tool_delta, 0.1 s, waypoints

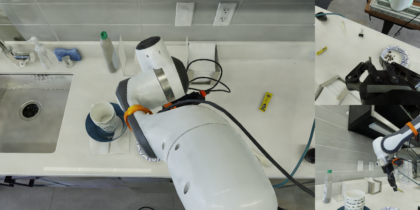R 81 709 291, 32 91 -26, -87 17 -46, 32. Camera 852, -1 89 45, 100 1 0

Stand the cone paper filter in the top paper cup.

R539435552502504489500
